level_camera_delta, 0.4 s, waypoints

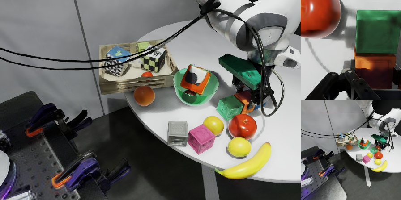R 308 480 480, 0 100 -1, -40 1 92, 50. Camera 519, -1 70 71, 100 1 0

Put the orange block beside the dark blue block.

R500503502501499500521
